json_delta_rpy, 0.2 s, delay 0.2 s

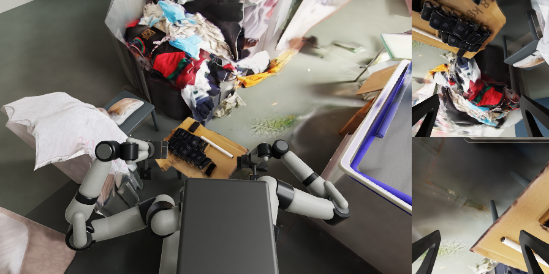R 312 -173 155, 3 0 -100, -3 100 0, 89. L 272 246 371, 56 -2 -83, 0 100 -3, 89. Camera -198 22 1186, 55 2 -83, 6 -100 2

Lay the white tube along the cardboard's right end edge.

{"right": {"position": {"x": 5.1, "y": 6.0, "z": -1.3}, "rotation": {"roll": 1.7, "pitch": 0.8, "yaw": -3.0}}}
